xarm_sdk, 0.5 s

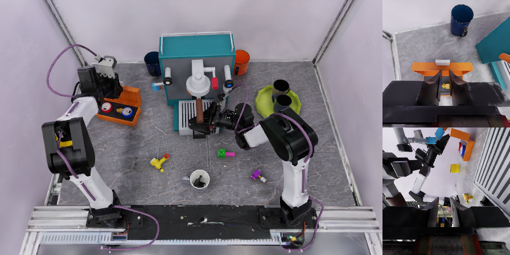R 316 30 140, 24 97 0, -1 0 -100, 32. L 490 337 129, 82 -22 -53, -24 -97 3, 17. Camera -162 11 952, 49 3 -87, 1 -100 -2
right.set_servo_cartesian([316.2, 29.9, 139.6, -89.9, 0.4, -14.0])
right.set_gripper_position(325)
left.set_servo_cartesian([489.9, 336.6, 129.2, 177.2, -57.8, -11.6])
left.set_gripper_position(168)

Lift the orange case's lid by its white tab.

right.set_servo_cartesian([316.2, 29.9, 139.6, -89.8, 0.3, -14.1])
right.set_gripper_position(328)
left.set_servo_cartesian([489.9, 340.6, 149.8, 180.0, -55.7, -14.1])
left.set_gripper_position(157)
